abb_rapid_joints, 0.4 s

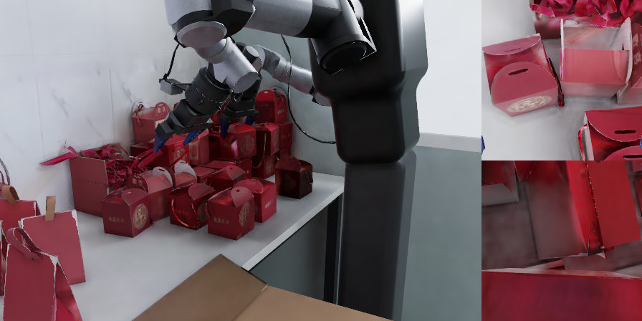R joints -47 -30 13 -88 -25 97 -52, 512 -249 166, 41 -10 -91, -24 -97 0, 99. L joints -69 88 -81 -143 26 62 -3, 397 226 232, 70 -6 -71, -9 -100 0, 102. Camera -323 1074 483, 50 -83 -25, -85 -52 0
T_ROB_R: MoveAbsJ [-47.3,-29.5,13.3,-87.9,-25.1,97.0,-52.3], vmax, fine, tool0;
T_ROB_R: g_MoveTo 98.8;
T_ROB_L: MoveAbsJ [-69.4,88.4,-81.5,-143.1,25.7,62.3,-3.1], vmax, fine, tool0;
T_ROB_L: g_MoveTo 101.8;

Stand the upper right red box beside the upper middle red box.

T_ROB_R: MoveAbsJ [-47.7,-30.8,14.6,-87.7,-26.4,96.4,-51.8], vmax, fine, tool0;
T_ROB_R: g_MoveTo 80.6;
T_ROB_L: g_MoveTo 102.9;
